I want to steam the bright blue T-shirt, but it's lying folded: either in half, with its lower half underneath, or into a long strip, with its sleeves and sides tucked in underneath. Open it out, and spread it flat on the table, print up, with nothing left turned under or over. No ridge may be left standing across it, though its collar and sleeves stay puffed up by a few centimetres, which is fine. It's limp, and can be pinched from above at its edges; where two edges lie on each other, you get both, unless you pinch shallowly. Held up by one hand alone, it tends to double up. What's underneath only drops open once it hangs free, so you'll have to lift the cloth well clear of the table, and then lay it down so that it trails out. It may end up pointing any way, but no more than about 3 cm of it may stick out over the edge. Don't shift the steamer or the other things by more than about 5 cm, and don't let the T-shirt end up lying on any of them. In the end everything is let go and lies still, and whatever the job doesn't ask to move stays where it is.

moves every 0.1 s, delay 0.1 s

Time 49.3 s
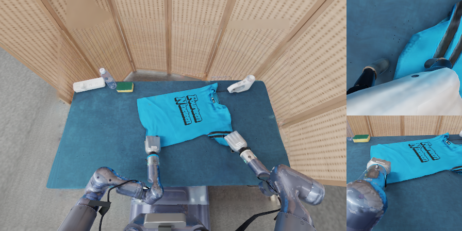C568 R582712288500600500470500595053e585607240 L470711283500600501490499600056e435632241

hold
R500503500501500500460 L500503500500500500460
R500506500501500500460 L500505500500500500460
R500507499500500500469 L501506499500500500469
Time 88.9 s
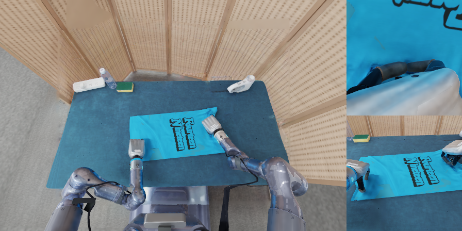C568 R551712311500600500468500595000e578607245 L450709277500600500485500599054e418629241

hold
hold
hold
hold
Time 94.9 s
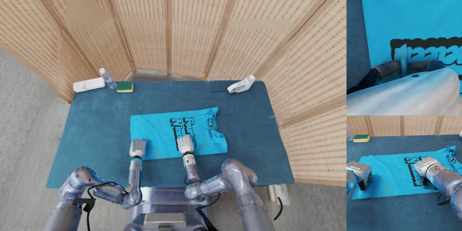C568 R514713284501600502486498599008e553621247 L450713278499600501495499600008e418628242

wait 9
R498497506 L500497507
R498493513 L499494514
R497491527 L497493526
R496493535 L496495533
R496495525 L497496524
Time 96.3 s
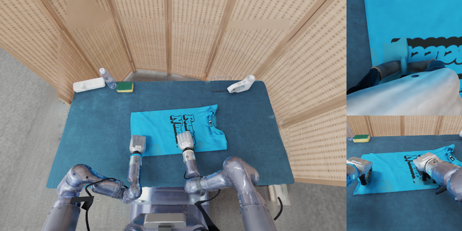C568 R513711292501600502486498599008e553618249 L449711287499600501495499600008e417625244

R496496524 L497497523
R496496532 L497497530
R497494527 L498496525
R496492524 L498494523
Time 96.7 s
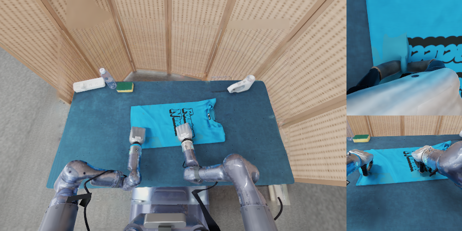C568 R512710302501600502486498599008e551615251 L448709297499600502495498600008e417620247

R496490530 L497491528
R496481524 L498482522
R498476510 L499479509
R499476496 L500479495
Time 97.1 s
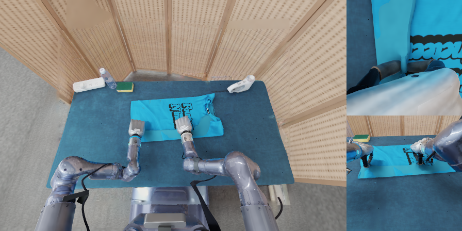C568 R511704309501600501486499599008e551610252 L447704305499600501495499600008e416615249

R500477490 L502478487
R501482483 L502483480
R501484481 L502487478
R501490480 L502493477
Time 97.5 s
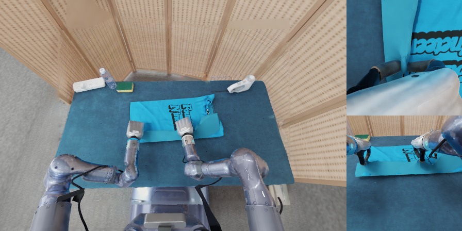C568 R512697302501600502486498599008e554606254 L448697297499600501494499600008e414612250

R502494483 L503496480
R502496487 L503499483
R500497494 L501500490
R500499495 L500501492
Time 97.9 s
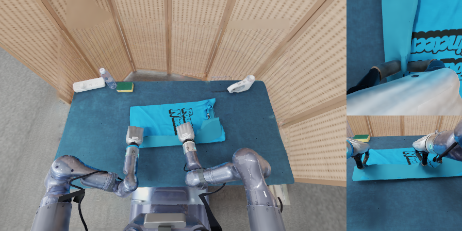C568 R513696296501600502486499599008e555606254 L449696291499600501495499600008e414614249

R500500494 L501502492
R500501493 L501503491
R500500495 L501502492
R500500496 L501501493
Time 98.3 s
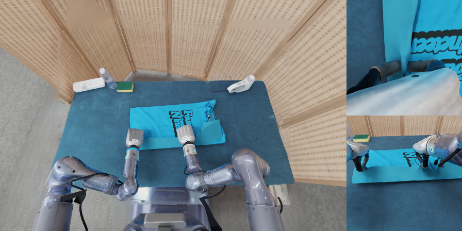C568 R513697293501600502486498599008e555607253 L449696288499600501495499600008e414615249

R500500496 L501502493
R500500495 L500502493
R500499497 L500501494
L500501497
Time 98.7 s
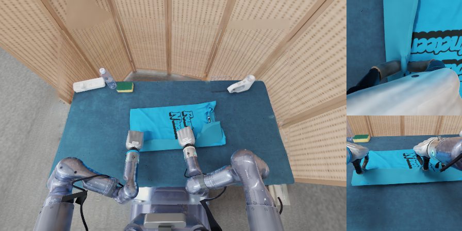C568 R513697290501600502486499599008e555608253 L449697286499600501495499600008e414617248

R499499502
R499499502
R499498502
R499498502
R500499502
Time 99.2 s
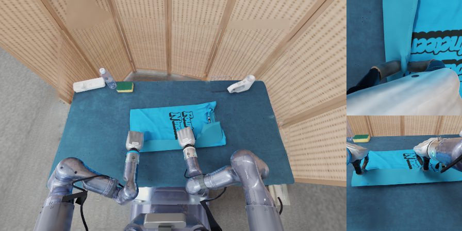C568 R513697290501600502486498599008e555608253 L449697286499600501495499600008e415617248

R500499502
hold
hold
hold
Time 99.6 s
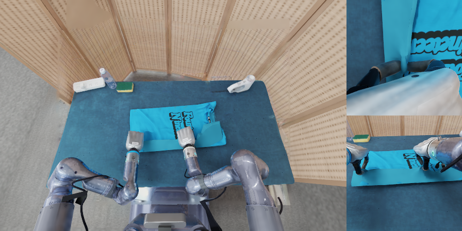C568 R513697291501600502486498599008e555609253 L449697286499600501495499600008e415618248

R503500508505500501496 L503500507505500500496
R506500515510500501496 L506500515511500501496
R509501515512500500496 L509500516512501501496
R509501516513500500496 L509500516512501501496
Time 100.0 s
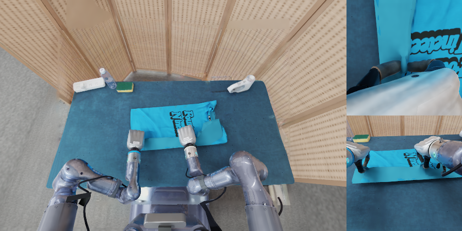C568 R515697296499599514486486598008e555612251 L451697291499599513495487599008e418621247

R509501515513500500496 L508500515513500501496
R509501513512500500496 L508501514513500501496
R509501512512500500496 L508501513512500501496
R508501512513500500496 L508500513512500502496
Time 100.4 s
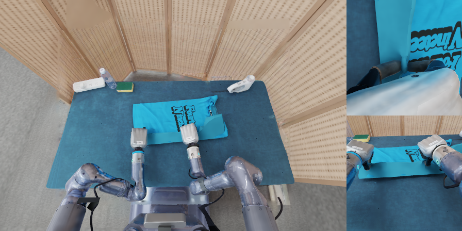C568 R518697302498595532487468594008e554620247 L454697297498595531495468595008e425628243

R508501511512500500496 L507500511512500502496
R507502509509500500496 L506500509510500501496
R506501507508500500496 L505500507507500501496
R503501503504500500496 L503500504504500501496
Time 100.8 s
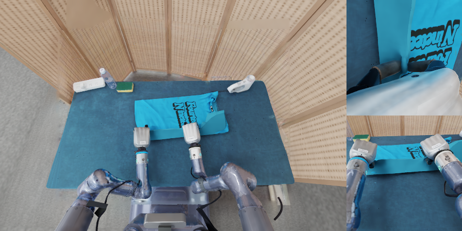C568 R520697307497589545487454588008e553627243 L456697301496589545495455589008e431634239

R503501502503500499496 L503500504504500501496
R504500504505500500496 L503500505505500500496
R504501504505500500496 L504501505505501501496
R504501504505500500496 L503500505505501501496
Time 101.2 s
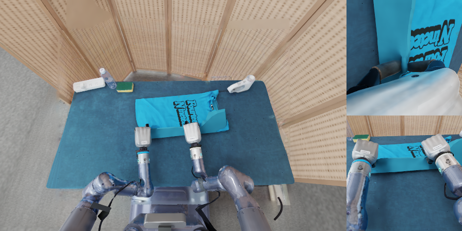C568 R521697309496586551487449585008e552630241 L458697303496586550496450586008e434636237

R504501504505500500496 L502498506502502500496
R502501501503500499496 L500499504
L499499502e505498502
Le505499502
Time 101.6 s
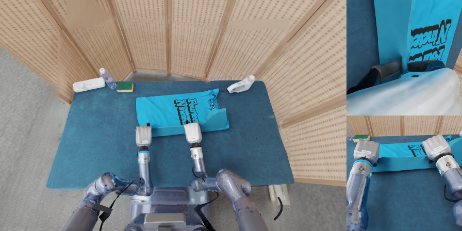C568 R522697310496584554487446583008e551633238 L458697305497586551497449586008e436636237

L499498501
hold
hold
hold
